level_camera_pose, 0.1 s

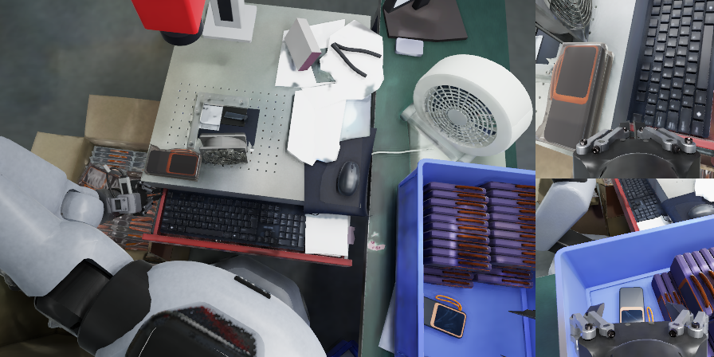R 482 747 -100, -53 82 21, 37 0 93, 87. L -304 943 242, 28 89 35, 8 34 -94, 6. Camera 937, 0 96 29, 100 0 0
R621687225447582521537500593087 L424736310528589535508534406006

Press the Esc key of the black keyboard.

L426741312530588537509536407000
